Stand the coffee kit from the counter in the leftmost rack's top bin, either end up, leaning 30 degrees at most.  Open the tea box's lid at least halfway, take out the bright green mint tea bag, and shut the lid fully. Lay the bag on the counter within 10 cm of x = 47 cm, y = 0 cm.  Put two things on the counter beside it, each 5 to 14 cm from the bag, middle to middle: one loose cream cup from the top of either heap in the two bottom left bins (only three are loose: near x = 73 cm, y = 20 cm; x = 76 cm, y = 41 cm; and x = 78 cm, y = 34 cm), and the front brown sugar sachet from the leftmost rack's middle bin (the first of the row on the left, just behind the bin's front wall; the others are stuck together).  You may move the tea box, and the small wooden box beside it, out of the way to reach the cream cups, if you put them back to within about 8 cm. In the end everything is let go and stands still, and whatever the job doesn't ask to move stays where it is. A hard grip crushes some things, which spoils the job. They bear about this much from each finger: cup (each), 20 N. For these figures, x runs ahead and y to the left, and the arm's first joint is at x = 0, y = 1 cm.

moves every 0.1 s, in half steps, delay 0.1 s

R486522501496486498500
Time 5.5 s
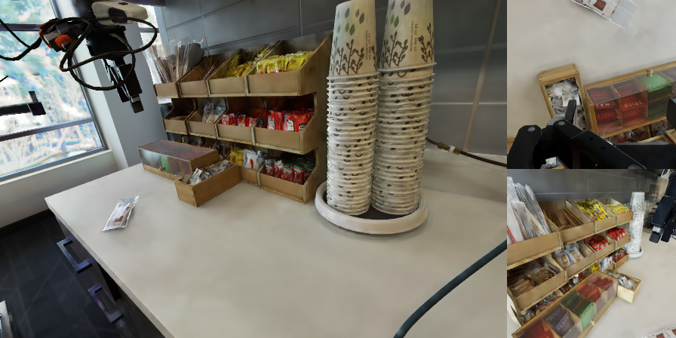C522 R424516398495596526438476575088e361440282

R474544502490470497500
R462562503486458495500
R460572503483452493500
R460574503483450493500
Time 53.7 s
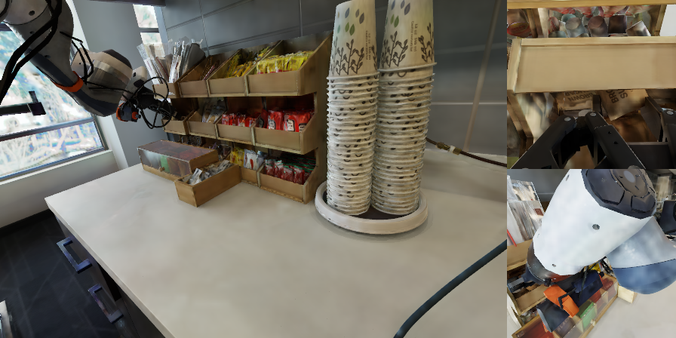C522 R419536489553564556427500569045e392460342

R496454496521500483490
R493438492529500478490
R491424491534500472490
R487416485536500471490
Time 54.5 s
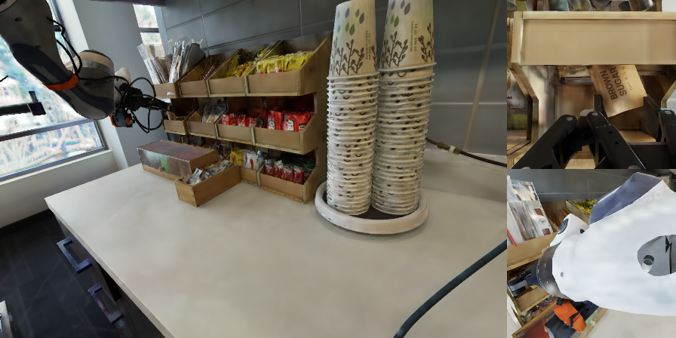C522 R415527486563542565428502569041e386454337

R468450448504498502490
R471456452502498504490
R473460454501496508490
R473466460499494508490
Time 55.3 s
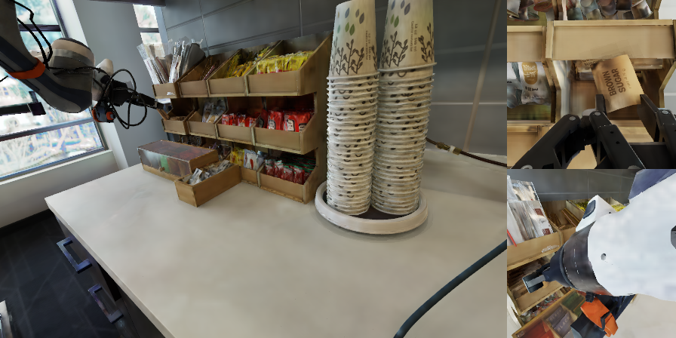C522 R410523474563548561429502571038e380448327

R489472483500492506490
R489472485500492506490
R489472491500492506490
R490472497502492504490
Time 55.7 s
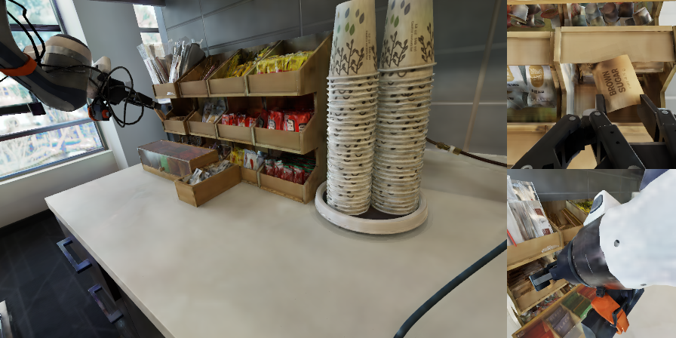C522 R410523471562551560429502571038e379446325

R490472501504492502490
R490474505504494502490
R492474505506494502490
R492474507506494502490
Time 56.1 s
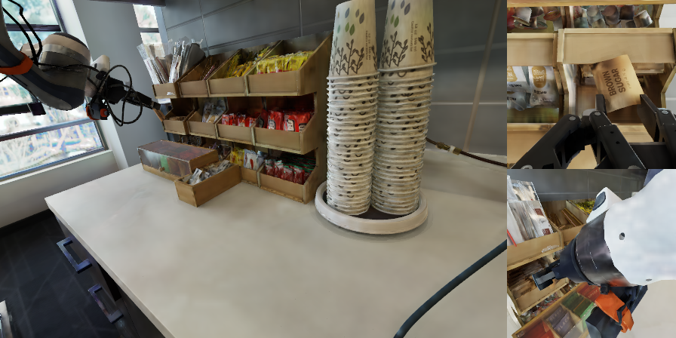C522 R409522471561551560429502570038e379446323

R494476506504494502490
R496482504
R498492502
hold
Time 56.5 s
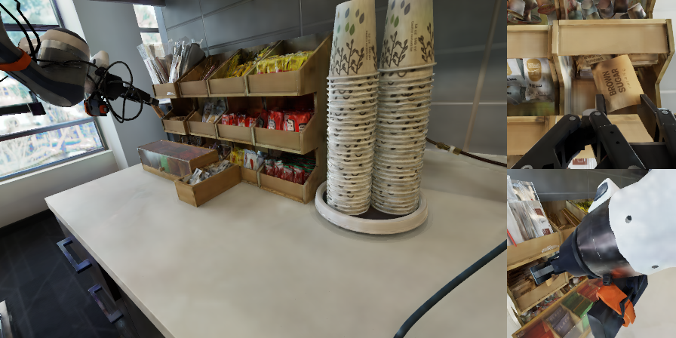C522 R409519471559550563427500569038e379445322

hold
R500504500
hold
hold
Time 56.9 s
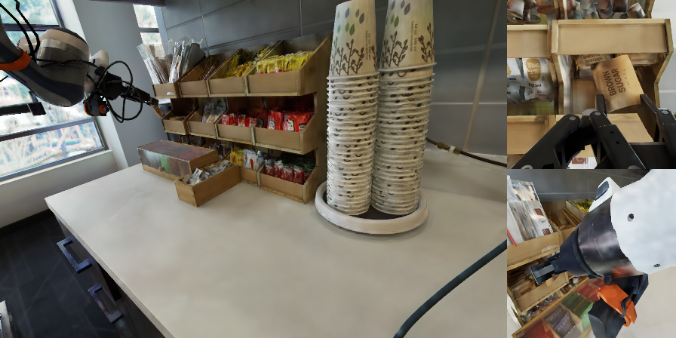C522 R408519471559551563427500568038e379445321

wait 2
R512506475492500507490
R525512448485498513490
R537512425479498519490
R544508409477500522490
R543506401477500520490
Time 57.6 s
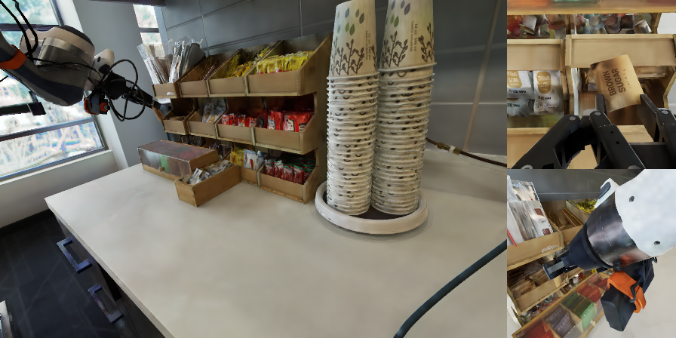C522 R413522464553562558426500567038e378444318

R539508399477500520490
R537512397475498520490
R537514397475498522490
R537514399475498522490
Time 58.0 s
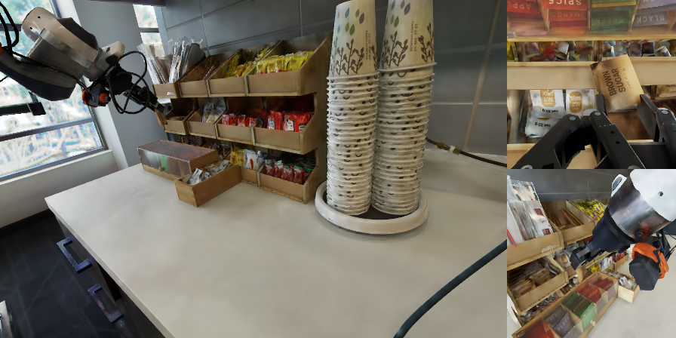C522 R419524451545574550426500567038e375441310

R539516401475498520490
R539518401475500520490
R539522399473500520490
R523516424479500515490
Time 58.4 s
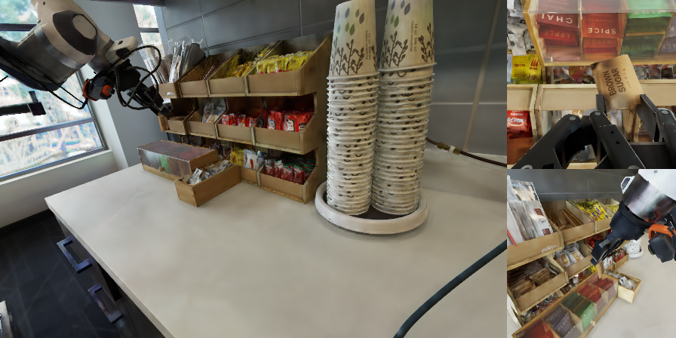C522 R427527438536584541425499566038e372440304

R519518429479500515490
R519524425477500518490
R524528416473500522490
R519520433479500517490
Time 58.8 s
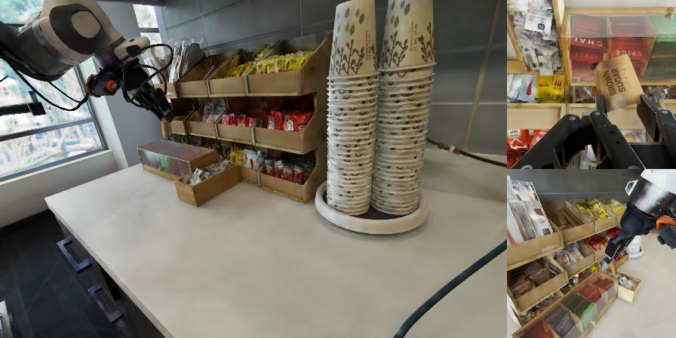C522 R432530427529590533425500566038e371439301

R522522434479500519490
R521526430477500520490
R529530424476500524490
R522520442481500519490
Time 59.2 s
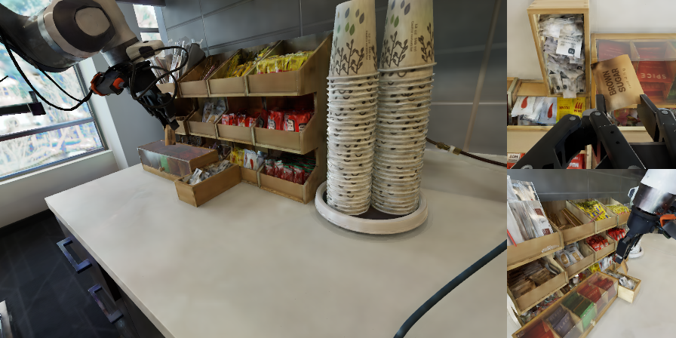C522 R438534417521595523425500566038e372439300

R526520444481500519490
R530524442479500519490
R538530435475500522490
R533524452479500519490
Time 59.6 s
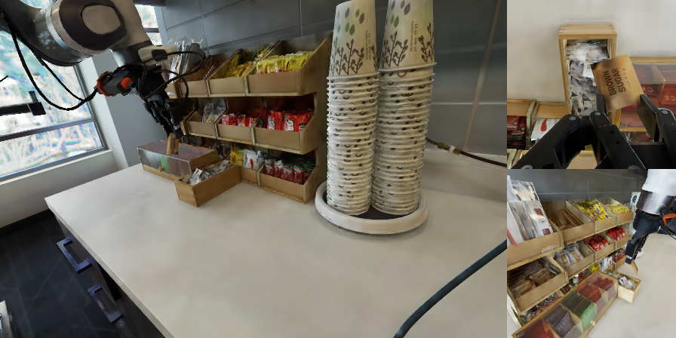C522 R443538407514598515425501566038e374439299

R537526455479500519490
R537530453479500521490
R544536445476500524490
R535528458481502519490
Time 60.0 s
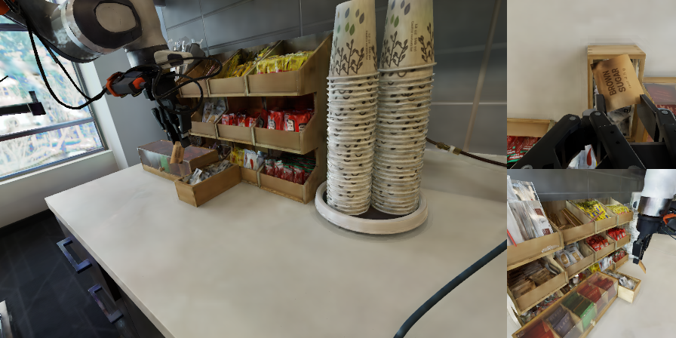C522 R448542397506600506424501566038e377440301

R539528457481502521490
R539530453479502521490
R544534443476500524490
R537526459481502519490
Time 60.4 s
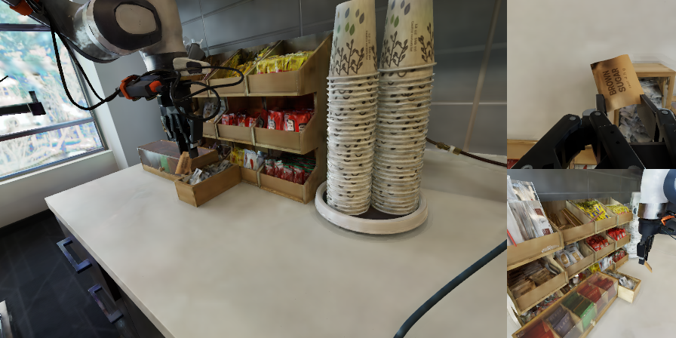C522 R454547388498600497425501566038e382441304

R541528457479502519490
R543530453477502522490
R548532443476500524490
R541526457479500519490
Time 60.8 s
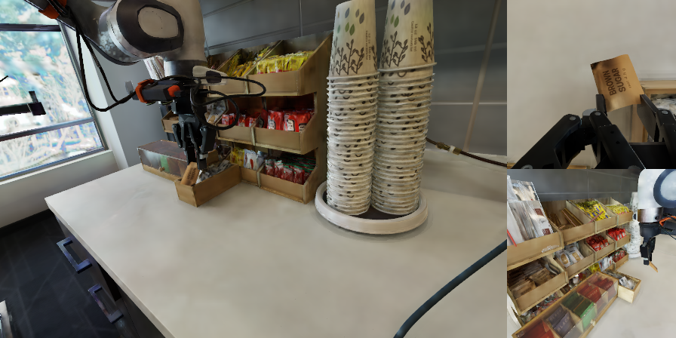C522 R460552380490599489425500566038e387443308

R545528455479502517490
R547530449477502520490
R552534438473500520490
R547526451477500516490
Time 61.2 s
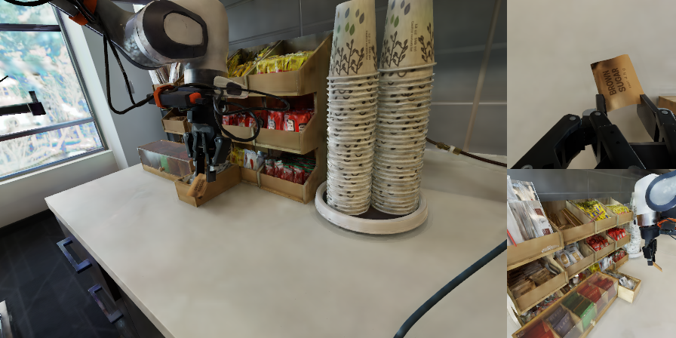C522 R465556372481596481425498566038e394445312

R545540457477500514490
R539552461479500513490
R538558463479500511490
R530562472483500509490
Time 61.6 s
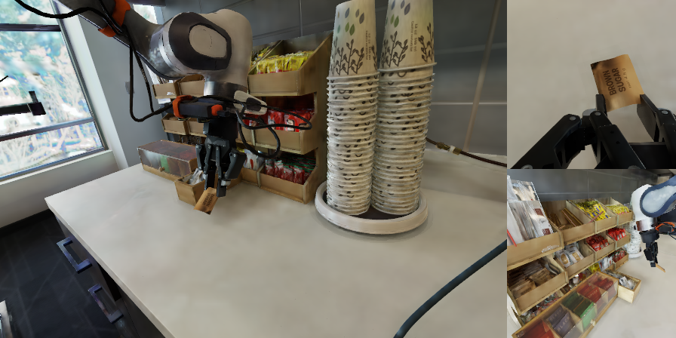C522 R470564366475594475425497566038e400449316

R523556482486500505490
R516548493488498503490
R516538499490498499490
R516532501492498499490
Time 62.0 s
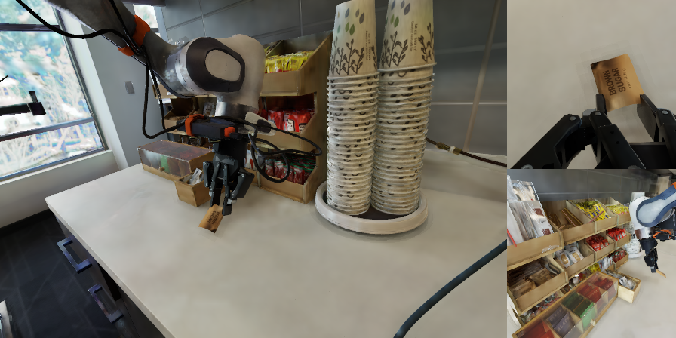C522 R471572363472592472425497566038e405452319

R516522501494498496490
R514518501494500496490
R514518499494500496490
R512520499494500498490
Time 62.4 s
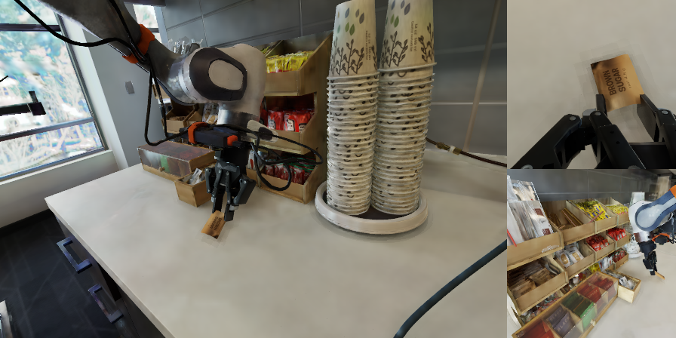C522 R472575364472592472425497566037e406454320

R512524497494500498490
R512524497494500498490
R512518497494500498490
R510512497494500498490
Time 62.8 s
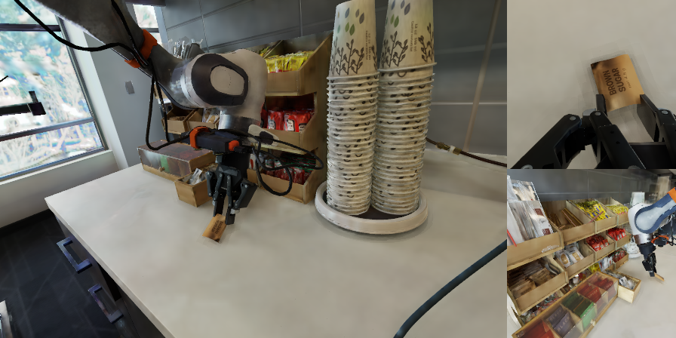C522 R472577364472592472425497566037e407454321

R510506497494500498490
R510504497494500496490
R510504497494500496490
R510504497494500496490
R510504499494500498490
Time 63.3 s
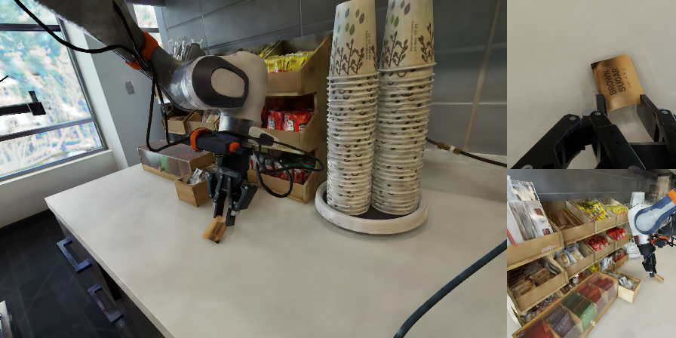C522 R472578363472592471425498566037e408455321

R508504499
R506504502
hold
hold
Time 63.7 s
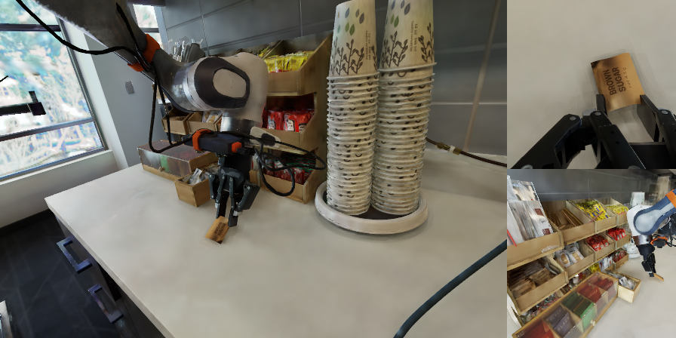C522 R473578364473591470425499566037e408455322

hold
hold
hold
hold
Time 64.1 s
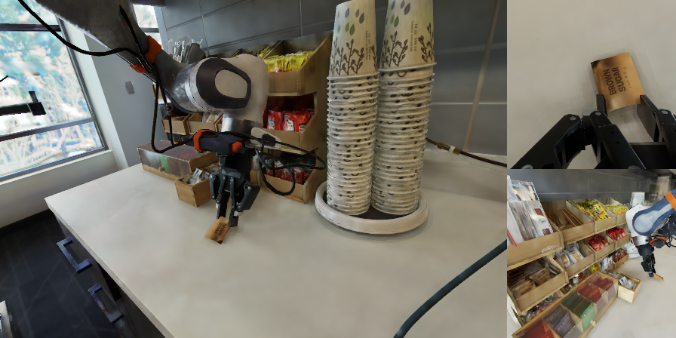C522 R473579364473591469425500566037e408456323

R498498498
R498498498
R498498498
R498498498
R498494498500500500514
R498492500500500500513
R492452503500500500513
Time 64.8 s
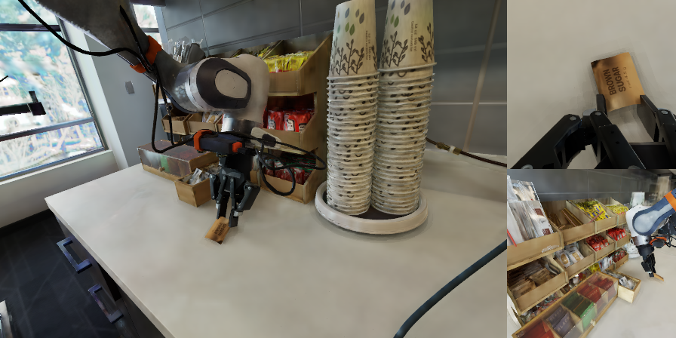C522 R473579363472591469425500566043e408456322

R488412507500500500506
R470382524509500491500
R453366539517500485500
R431390553525500478500
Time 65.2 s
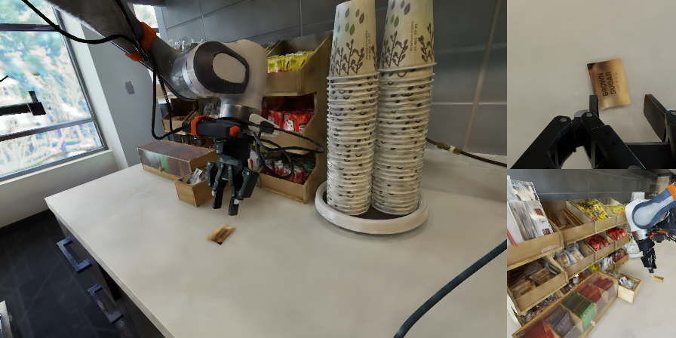C522 R473567367475592470425501566050e404452320

R412422556528500476500
R411458548531502478500
R411478548533502478500
R411486548536502475500
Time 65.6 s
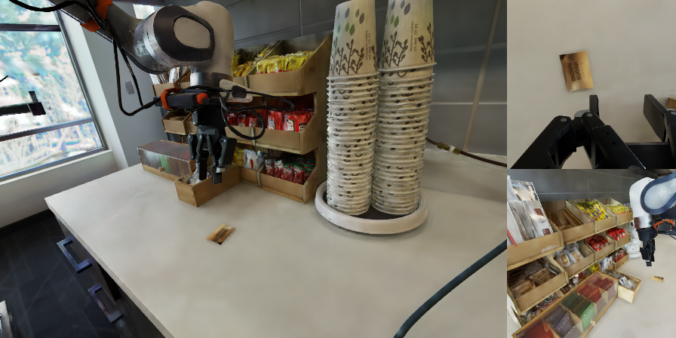C522 R463556376486597481424502565050e392445312

R421486544533502478500
R417482546534502476500
R415478548536502473500
R421480544534502476500
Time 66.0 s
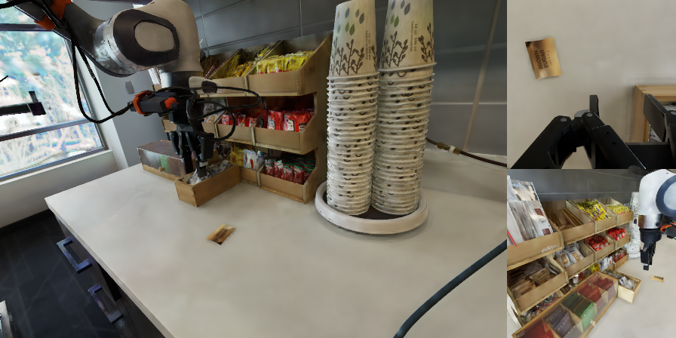C522 R454555385498600495424502565050e383441305

R417478544534502476500
R417478546534502476500
R426478539533502478500
R425482541532502476500
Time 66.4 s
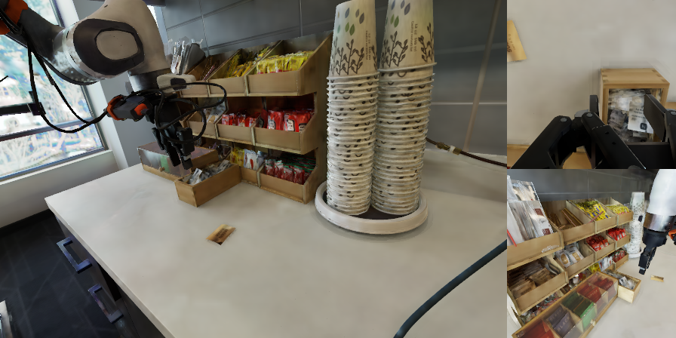C522 R444552395510599510424501565050e375439299

R427486543532502474500
R431488541530502474500
R431496543528500474500
R431502547528500474500
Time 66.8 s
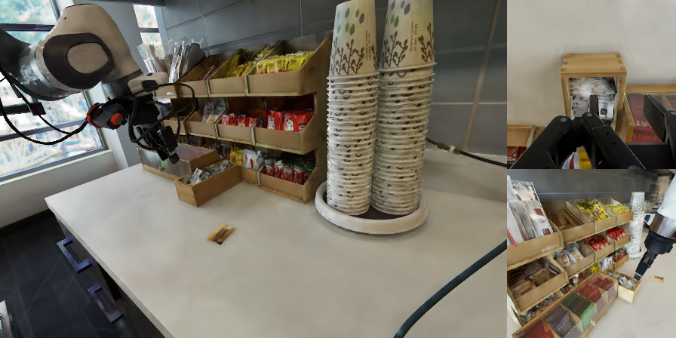C522 R434551404521595524425500566050e370439296

R431506551528500474500
R452506531523502480500
R458514533521502483500
R461520541521502483500
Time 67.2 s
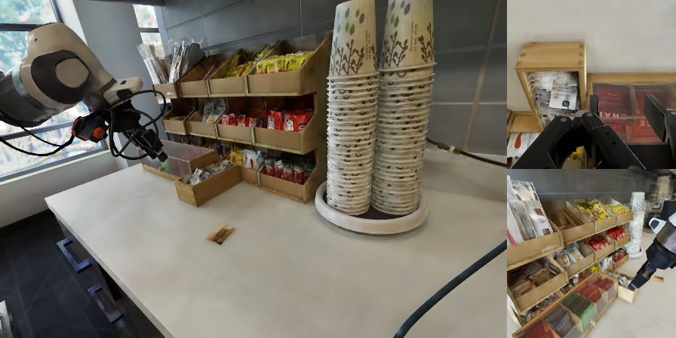C522 R425552412531589535425500566050e367439298

R455528551521500483500
R461528539517500489500
R472520530514500495500
R474516536514500495500
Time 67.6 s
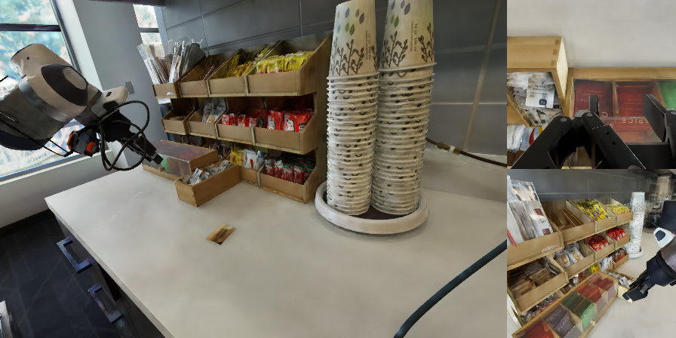C522 R419555418539583541426502567050e366440303

R476512536512498495500
R465522544514498493500
R469518538512496495500
R463524547514498493500
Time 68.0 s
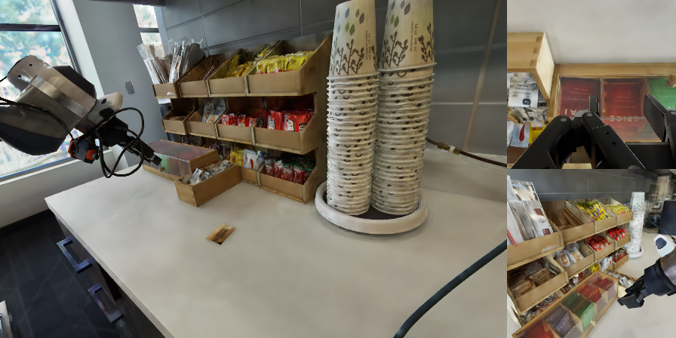C522 R416557423543578545426502567050e368440308

R467522542512498495500
R461526547512498495500
R461528545512498497500
R461528541510498497500
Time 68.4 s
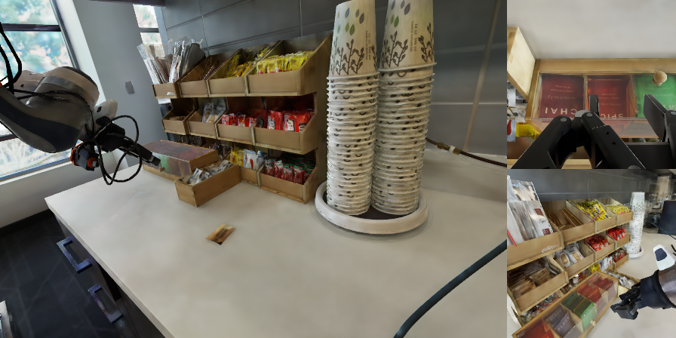C522 R413559429548572550426502568050e376441311

R458528535508496499500
R460528527506496500500
R461524521504496500500
R465522516
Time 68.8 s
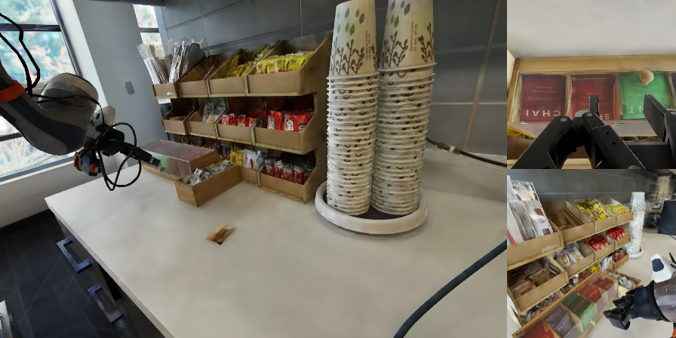C522 R411562434550569553427501569050e385443313

R465520512502494500500
R467518512502494500500
R469518510502494498500
R470516506
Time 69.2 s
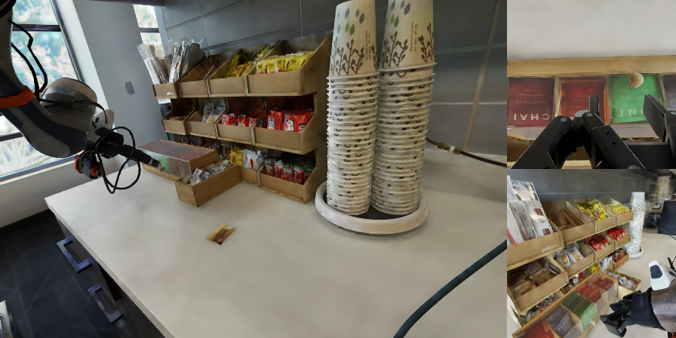C522 R409563437551567554427500568050e390445315

R474514502
R478512498
R482510495
R481510493
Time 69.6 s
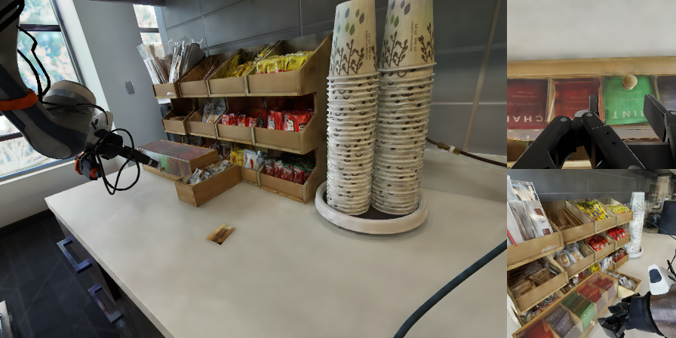C522 R407564438551567555427500568050e392446316

R483510493
R487508491
R491508491
R495504492
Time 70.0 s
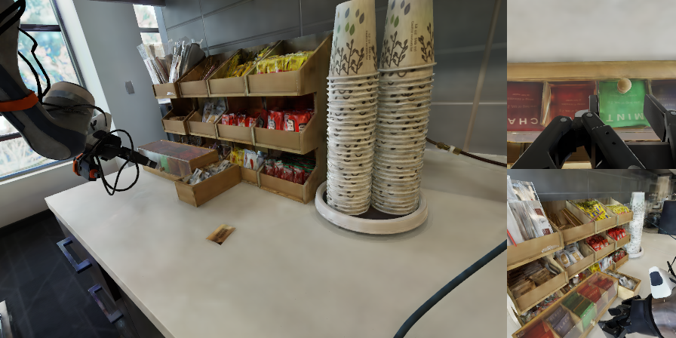C522 R406565438550567555426500567050e392446317

R498502494
hold
hold
hold
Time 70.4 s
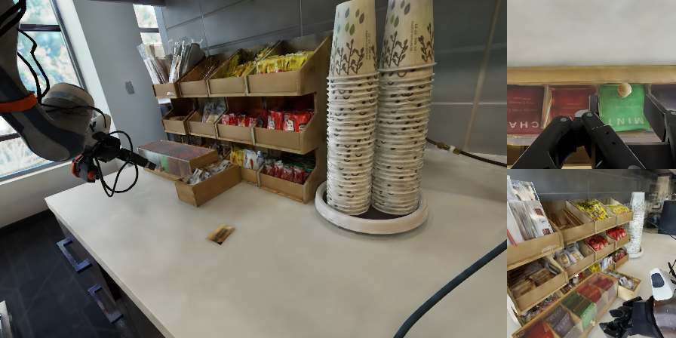C522 R405565437550567555426501567050e392446317

R502496500
R504496500
R504496498
R504496498
R504498498
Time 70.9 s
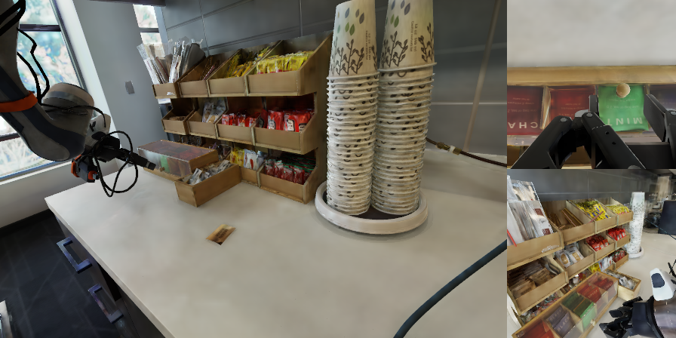C522 R405565437549567555425500567050e392446317

R504498498
hold
hold
hold
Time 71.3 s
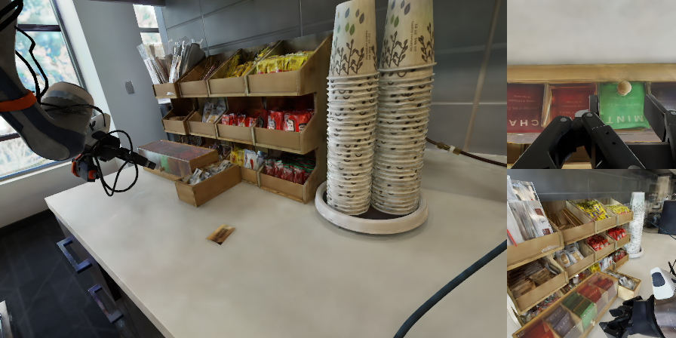C522 R405565437550567555425501567050e391446316

hold
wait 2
R503514518502500502490
R506524532502500502490
R509530539500500502493
